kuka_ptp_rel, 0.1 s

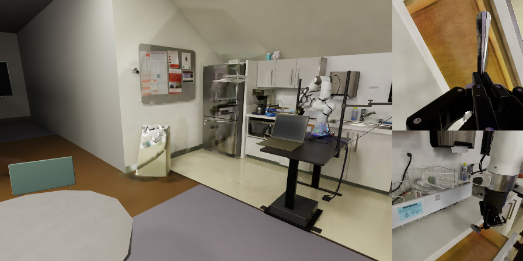R joints 2 2 47 -142 -7 143 -11, 317 357 63, 4 -3 -100, -90 43 -5, 7. Camera -3007 -694 587, 71 67 -23, 69 -73 0

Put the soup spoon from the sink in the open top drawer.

PTP_REL {A1 2.48, A2 3.77, A3 -2.74, A4 0.63, A5 -4.92, A6 2.08, A7 3.83}
GRIP(0.0)
